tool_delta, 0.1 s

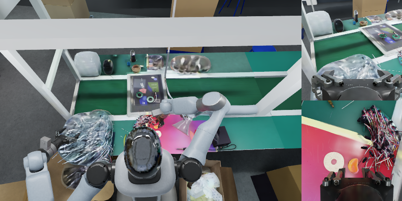R 70 1317 538, -16 98 -5, -33 0 94, 40. L -488 1098 410, 26 59 76, 95 0 -32, 103. Camera 1352, 1 86 50, 100 -1 0

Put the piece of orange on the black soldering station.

R500499525500500500501
